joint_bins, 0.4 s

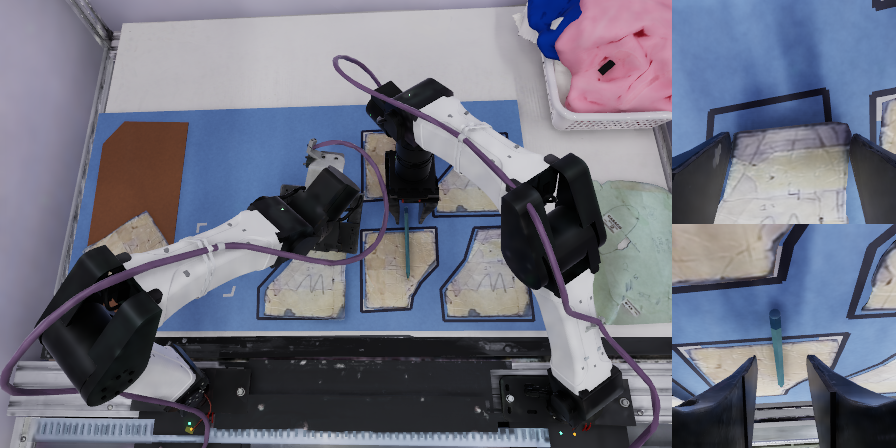R joints 34 131 109 -75 -3 34, 307 -63 36, -13 -1 -99, 0 -100 1, 34. L joints -44 95 56 -26 -16 -33, 271 87 34, 46 -8 -88, -13 -99 3, 82. Camera 4 6 849, 33 7 -94, 3 -100 -7

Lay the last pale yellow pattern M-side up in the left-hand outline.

128 128 128 128 128 128 98 132 132 130 126 128 128 206
